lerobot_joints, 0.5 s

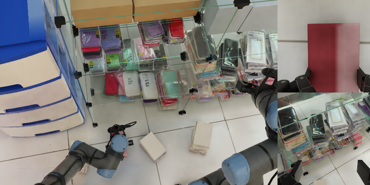R joints -75 -57 -77 -101 64 32, 316 -504 664, 60 -30 -75, -45 -90 0, 88. L joints -124 -96 -132 -34 96 -38, 305 -5 52, 17 1 -99, 7 -100 0, 65. Camera -3 -5 1527, 38 -10 -92, -16 -99 4
{"right_j1.pos": -75.2, "right_j2.pos": -57.3, "right_j3.pos": -77.3, "right_j4.pos": -101.2, "right_j5.pos": 64.1, "right_j6.pos": 32.0, "right_grip.pos": 100, "left_j1.pos": -124.0, "left_j2.pos": -96.1, "left_j3.pos": -132.3, "left_j4.pos": -33.7, "left_j5.pos": 96.2, "left_j6.pos": -38.2, "left_grip.pos": 74}

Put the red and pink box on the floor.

{"right_j1.pos": -75.2, "right_j2.pos": -57.3, "right_j3.pos": -77.3, "right_j4.pos": -101.2, "right_j5.pos": 64.1, "right_j6.pos": 32.0, "right_grip.pos": 100, "left_j1.pos": -124.1, "left_j2.pos": -97.3, "left_j3.pos": -132.8, "left_j4.pos": -31.8, "left_j5.pos": 96.2, "left_j6.pos": -38.3, "left_grip.pos": 100}
